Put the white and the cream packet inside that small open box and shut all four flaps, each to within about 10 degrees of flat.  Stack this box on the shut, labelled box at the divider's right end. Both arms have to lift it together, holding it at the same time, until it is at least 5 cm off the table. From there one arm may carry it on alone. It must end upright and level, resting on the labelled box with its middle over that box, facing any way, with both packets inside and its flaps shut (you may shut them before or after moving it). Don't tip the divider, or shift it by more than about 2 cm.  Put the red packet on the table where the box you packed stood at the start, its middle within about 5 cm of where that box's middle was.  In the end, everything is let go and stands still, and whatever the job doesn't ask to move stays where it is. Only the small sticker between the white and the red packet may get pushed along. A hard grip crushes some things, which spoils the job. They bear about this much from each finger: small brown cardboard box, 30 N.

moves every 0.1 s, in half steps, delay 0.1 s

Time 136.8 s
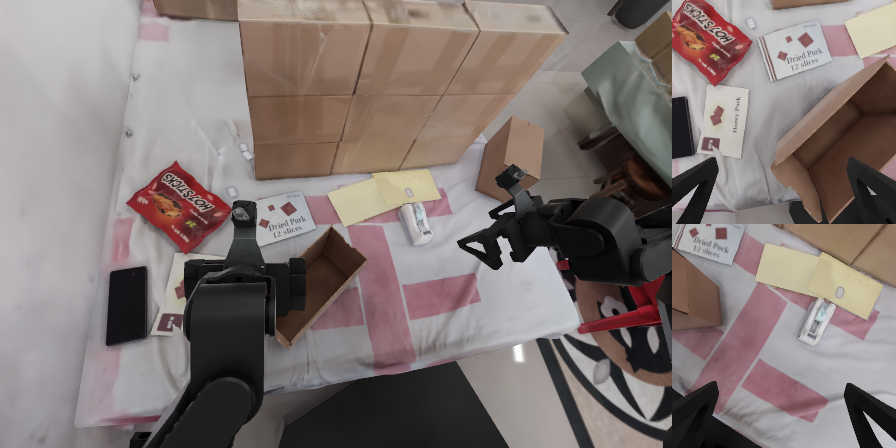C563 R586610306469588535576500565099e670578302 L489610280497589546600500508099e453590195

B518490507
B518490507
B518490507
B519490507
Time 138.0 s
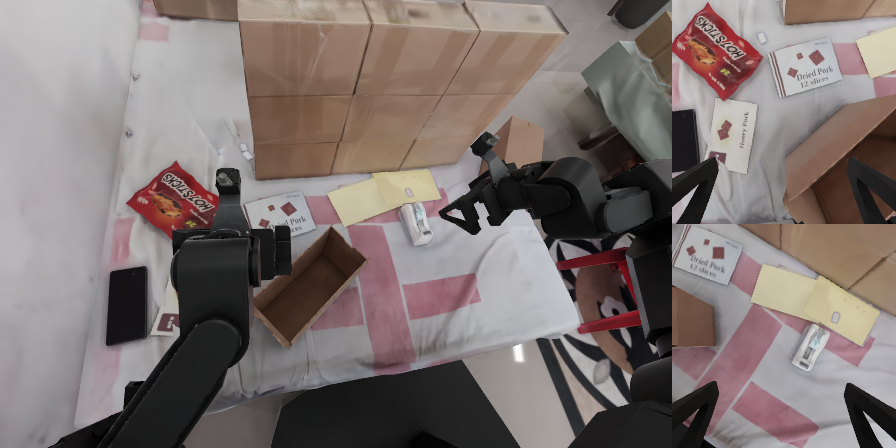C563 R579610321468588534573500568099e663578321 L483610290495589546599500512099e451590204

B518490507
B518490507
B518490507
B518490507
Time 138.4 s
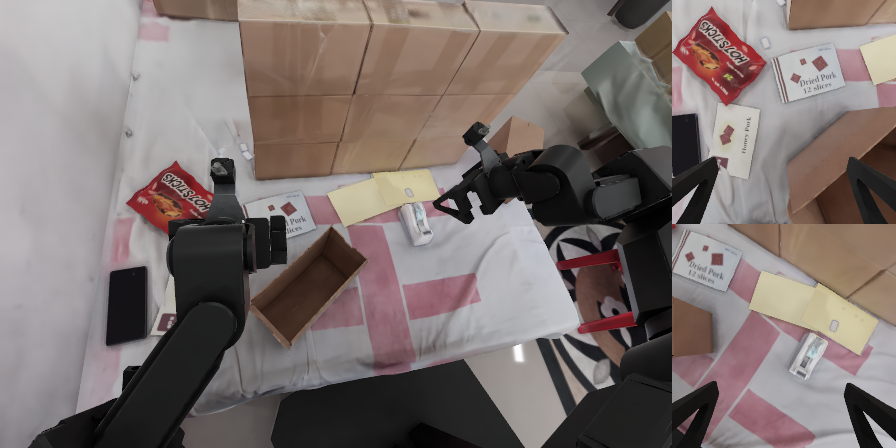C563 R577610325468588533572500569099e661578326 L481610293494589546599500513099e450590206

B518490507
B518490507
B518490507
B518490507
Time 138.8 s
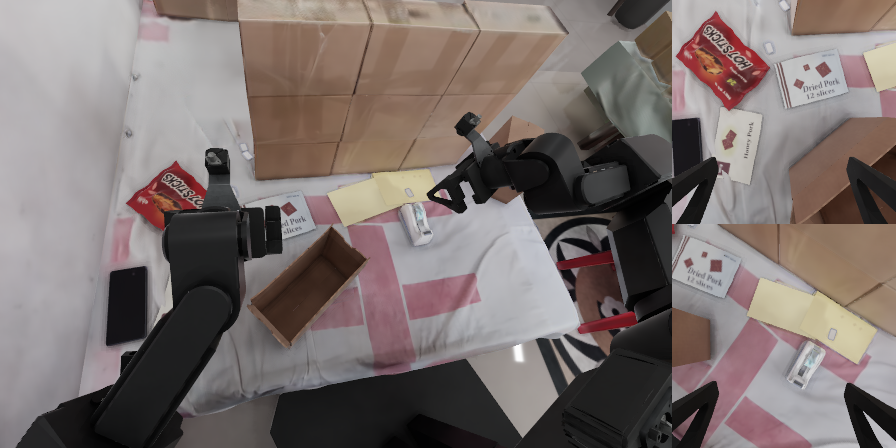C563 R574610330467588533571500570099e659578332 L479610297493589546599500515099e449590209

B518490507
B518491507
B518491507
B518490506
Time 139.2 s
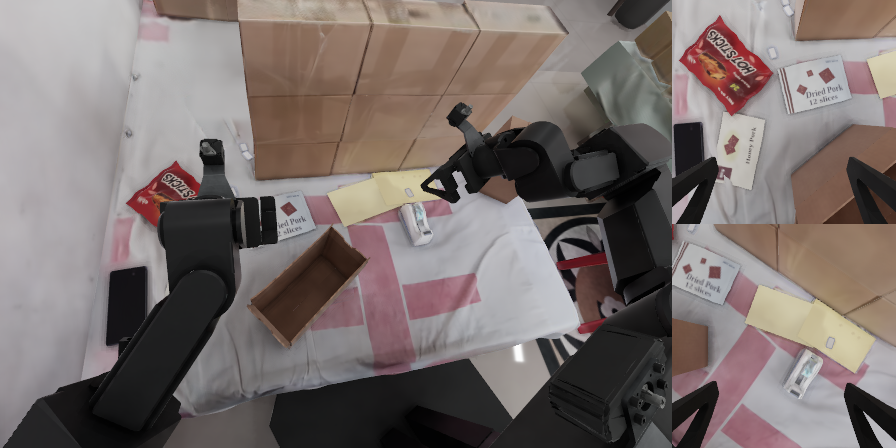C563 R571610335466588532570500571099e656578339 L477610300493589546599500517099e448590213

B518490507
B513492505
B509494503
B505497501
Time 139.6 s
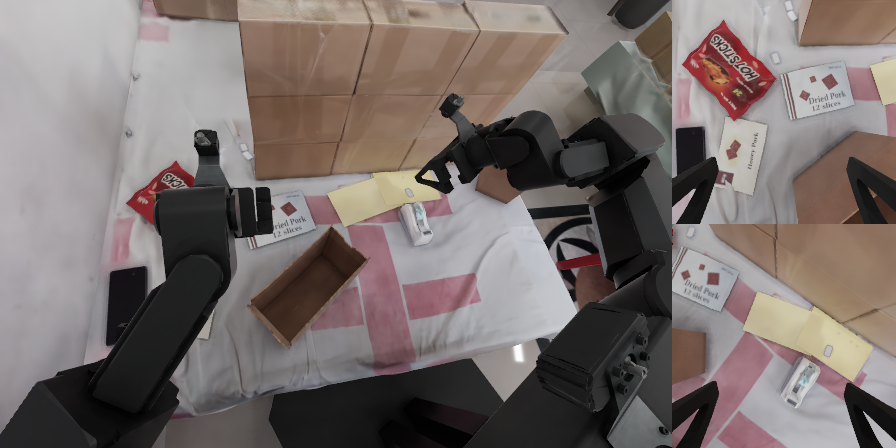C563 R569610339466588532569500572099e654578343 L475610303492589546598500518099e447590215

hold
hold
hold
hold
L492512497497502500485
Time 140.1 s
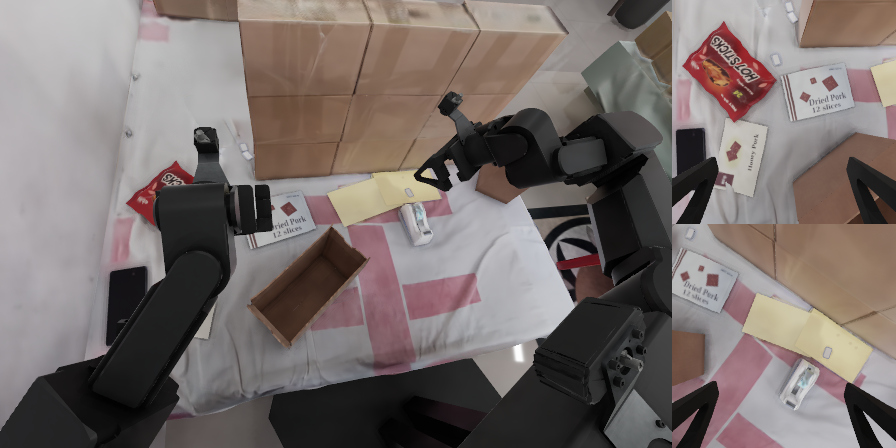C563 R569610340466588532569500572099e653578344 L475610304492589546598500518099e447590216

L486526492494502498485
L470550484488498496493
L456570476482498497500e492478463
L455568474482498497500e491468464
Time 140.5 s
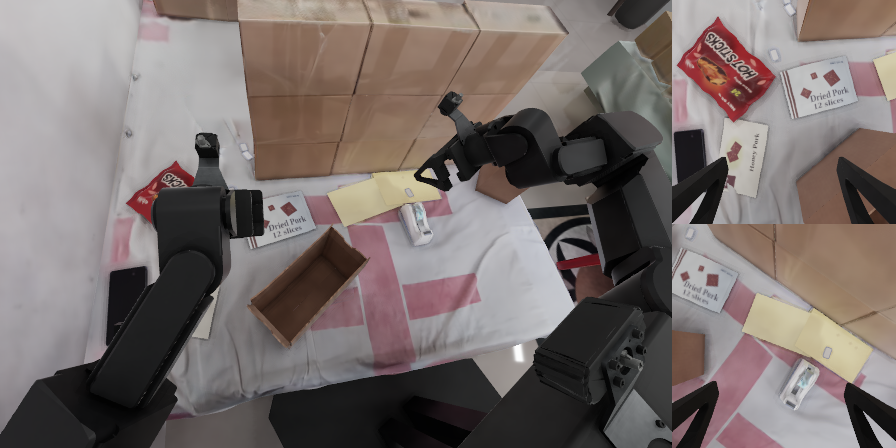C563 R569610340466588532569500572099e653578344 L474616303496590543599498513083e447591214

L443556473485496504500
L450554480486498500500
L456568476482498497500e497486483
L466554479487494498500e496478488
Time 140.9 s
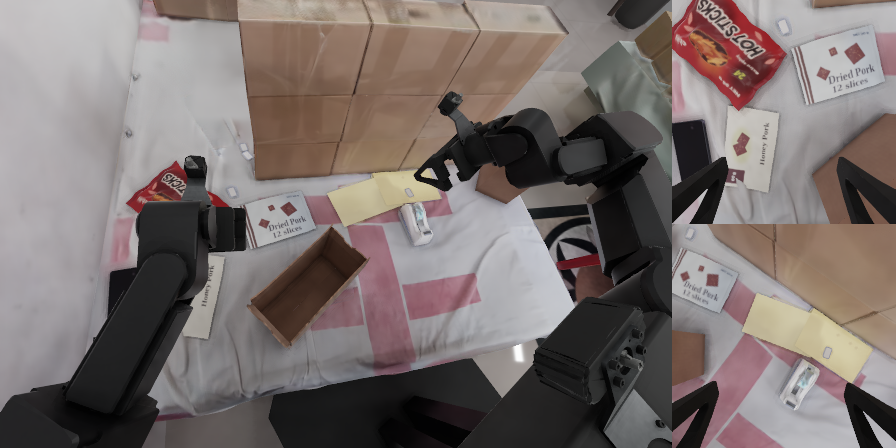C563 R569610340466588532569500572099e653578344 L467627300497594534599499511083e446587209

L458546473486496502500
L458544480488500499500
L452564471484496499500
L464550475487494498500e497488493
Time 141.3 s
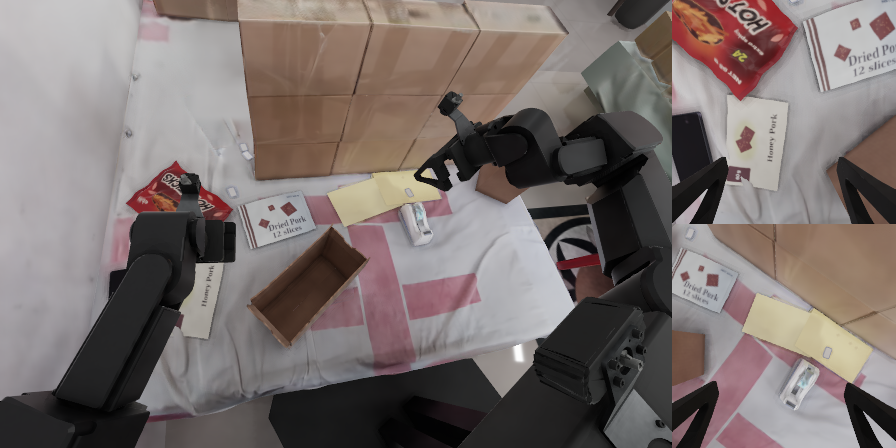C563 R569610340466588532569500572099e653578344 L461638296498597525600500510083e446586208

L469552471488496499500e499486492
L461550468489498502500
L454560461486496500500
L466546469488494499500
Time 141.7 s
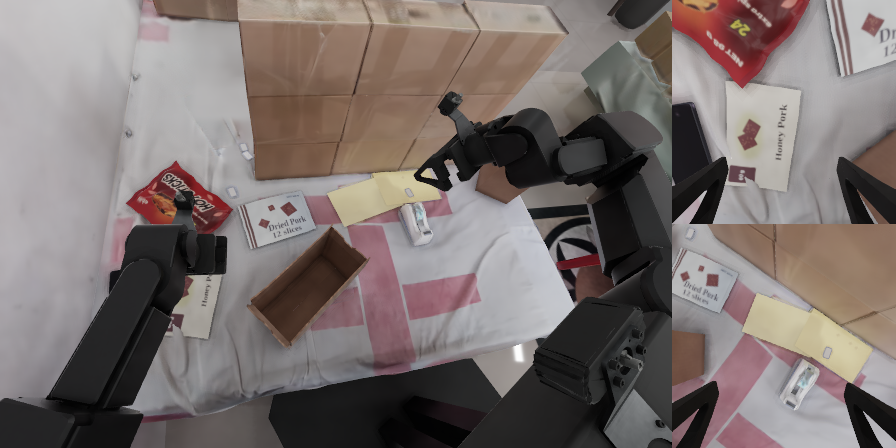C563 R569610340466588532569500572099e653578344 L458646293499598519600499509083e446585208

L471552468488494499500
L471558468490498500500
L468568458487498501500e501504496
L474550465490496500500e500498497
